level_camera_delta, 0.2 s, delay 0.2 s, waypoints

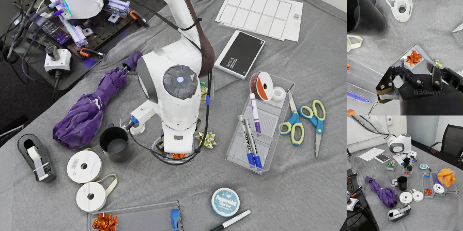R 11 796 314, 0 100 0, 76 0 66, 73. Camera 847, 0 89 46, 100 0 0

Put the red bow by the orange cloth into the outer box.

R500480500500500501499
